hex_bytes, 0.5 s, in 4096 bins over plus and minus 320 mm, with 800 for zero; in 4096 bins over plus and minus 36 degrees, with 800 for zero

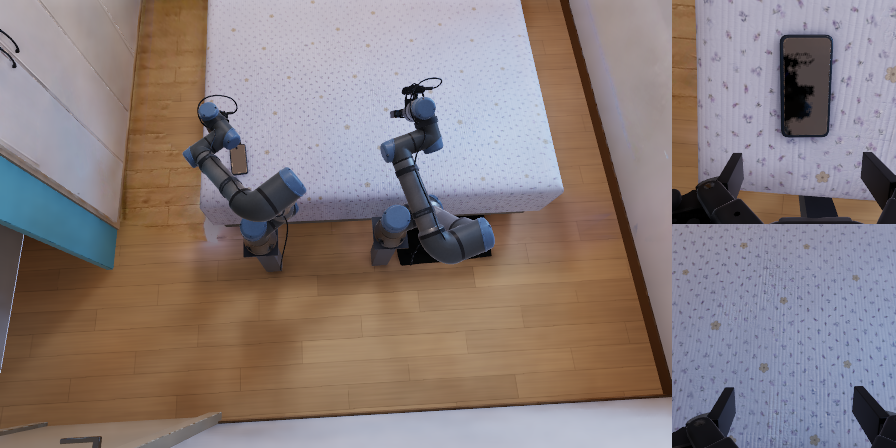R 304 1577 983, -4 88 47, 100 -1 10, 87. L -479 1801 938, 0 100 0, 99 0 15, 87. Camera 2521, 1 95 31, 100 -1 0

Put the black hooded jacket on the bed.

7E68778448008008000007FC7FE7FB800800800002
